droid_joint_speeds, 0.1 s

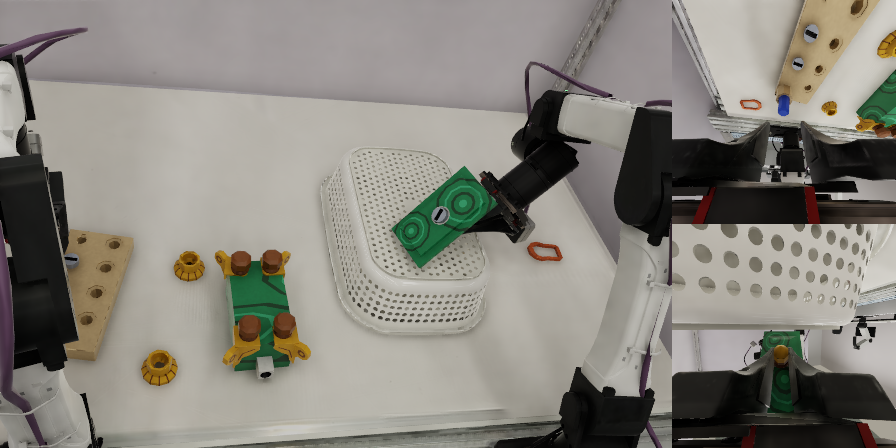R joints -5 118 90 -84 -42 58, 315 -194 128, -23 69 -69, -95 -32 0, 22. L joints 14 85 72 -72 -1 3, 225 367 135, 7 2 -100, 20 -98 -1, 50. Camera -249 190 731, 66 -24 -71, -15 -97 19

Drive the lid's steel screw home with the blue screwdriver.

[0.00, 0.00, 0.00, 0.00, 0.00, 0.00, 1.00, 0.00, 0.01, -0.01, 0.03, 0.00, 0.02, 0.44]
